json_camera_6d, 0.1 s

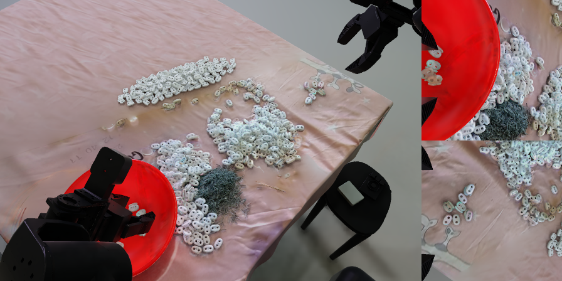R 335 -205 836, -40 47 79, 2 -85 52, 94. L -153 145 677, 27 9 96, 86 43 -28, 58. Camera 722, -1 -53 -85
{"right": {"position": [0.335, -0.205, 0.836], "rotation": [-0.918, -0.225, -0.327, 0.022, -0.851, 0.525], "gripper": 0.094}, "left": {"position": [-0.153, 0.145, 0.677], "rotation": [0.436, -0.899, -0.036, 0.859, 0.428, -0.281], "gripper": 0.058}}

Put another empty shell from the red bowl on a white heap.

{"right": {"position": [0.334, -0.205, 0.836], "rotation": [-0.917, -0.226, -0.328, 0.022, -0.851, 0.525], "gripper": 0.094}, "left": {"position": [-0.158, 0.156, 0.681], "rotation": [0.446, -0.894, -0.042, 0.853, 0.439, -0.282], "gripper": 0.058}}
